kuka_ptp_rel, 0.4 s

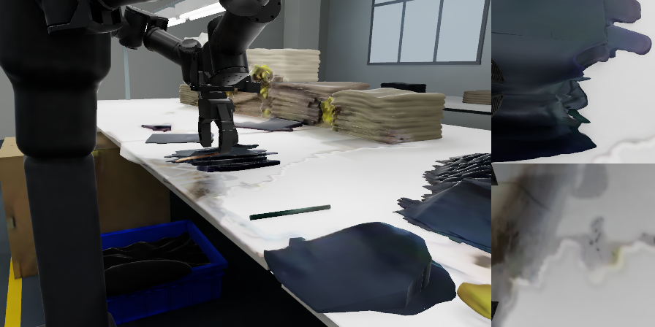R joints 79 -131 -65 -128 -168 10 -70, 315 -124 90, 0 0 -100, 0 -100 0, 94. L joints 82 141 66 -107 149 12 62, 486 108 75, 35 0 -94, 0 -100 0, 9. Camera -81 -972 300, 48 84 -24, 87 -49 1

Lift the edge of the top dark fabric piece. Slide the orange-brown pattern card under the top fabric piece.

L: PTP_REL {A1 -0.10, A2 0.10, A3 0.04, A4 0.15, A5 0.16, A6 0.18, A7 0.01}
L: GRIP(0.0)
